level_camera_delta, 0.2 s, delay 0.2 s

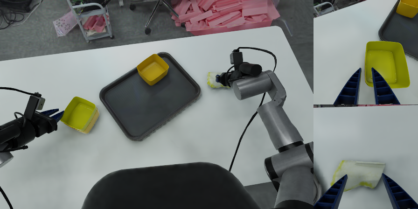R 318 825 475, 1 79 61, 100 -6 6, 74. L -391 784 284, 32 70 64, 93 -8 -37, 22. Camera 904, 0 93 38, 100 0 0

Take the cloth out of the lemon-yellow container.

R500487499501500500502 L497492497500500500501
